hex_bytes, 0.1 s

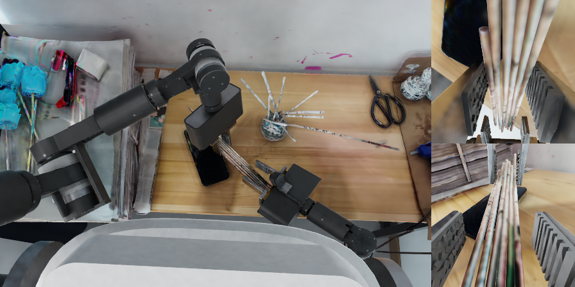R 91 960 230, -78 23 58, 62 16 77, 46. L 15 955 299, 15 92 -36, 68 17 72, 28. Camera 1022, 0 95 30, 100 0 0

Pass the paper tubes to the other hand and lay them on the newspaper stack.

80080080080080080068E800800800800800800B5C
